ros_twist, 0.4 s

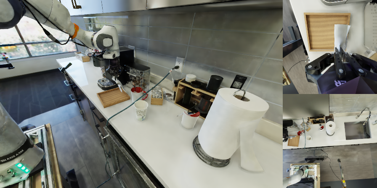R 597 161 180, 0 0 -100, 99 -12 0, 9. Camera 248 -578 551, 53 65 -54, 78 -62 1

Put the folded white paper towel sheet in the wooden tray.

twist: {linear: {x: 0.005, y: 0.003, z: -0.005}, angular: {x: 0.00, y: 0.00, z: 0.00}}
gripper: {position: 0.000}
